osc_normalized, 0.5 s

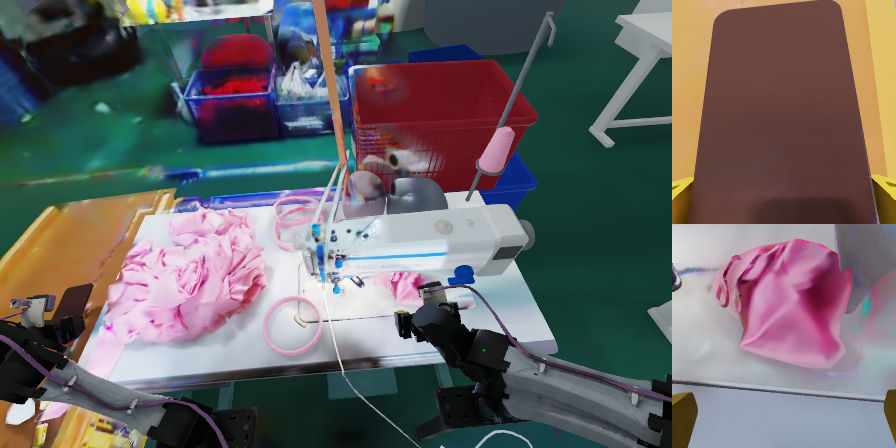R 206 -205 162, 76 8 -64, 10 -100 0, 92. L 293 755 91, 71 -1 -70, 0 -100 2, 77. Camera -91 11 907, 62 -3 -78, -8 -100 -3

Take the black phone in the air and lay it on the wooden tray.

[0.000, 0.000, 0.000, 0.000, 0.000, 0.000, -0.99, -0.014, 0.020, -0.202, -0.009, 0.004, -0.003, 0.23]
